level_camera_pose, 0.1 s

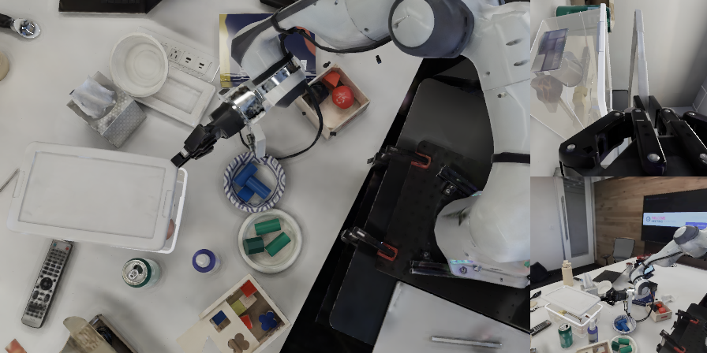R -186 1106 259, -74 -3 -67, 0 -100 5, 12. Camera 1264, 0 98 20, 100 0 0
R453776315426497433500400505012

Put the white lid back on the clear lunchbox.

R458776314425500433498400501000
